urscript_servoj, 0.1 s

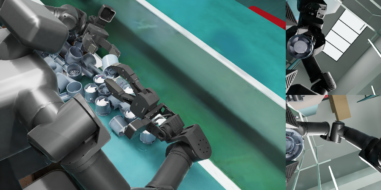R joints -18 -28 30 -81 15 -81 28, 293 28 301, -16 95 25, 30 -20 93, 60. L joints -44 65 -62 -97 85 18 -79, 331 117 295, -30 -94 16, -74 34 59, 79. Camera -176 -736 1137, 42 54 -72, 79 -61 0
servoj([-0.3178, -0.4925, 0.5213, -1.4103, 0.2609, -1.4078, 0.4880]) # right
rq_move(113) # right
servoj([-0.7612, 1.1430, -1.0759, -1.7014, 1.4773, 0.3227, -1.3860]) # left
rq_move(69) # left

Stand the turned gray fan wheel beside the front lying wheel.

servoj([-0.3207, -0.4847, 0.5170, -1.4112, 0.2664, -1.4103, 0.4864]) # right
rq_move(146) # right
rq_move(66) # left
